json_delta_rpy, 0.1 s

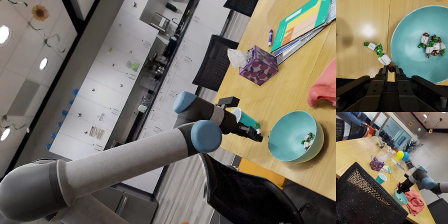R 487 -60 118, 1 0 -100, -48 -88 0, 12. Camera 74 -546 568, 57 79 -21, 23 -40 -89

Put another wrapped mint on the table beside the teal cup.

{"arm": {"position": {"x": 1.7, "y": 14.9, "z": 0.0}, "grip": 0.00}}
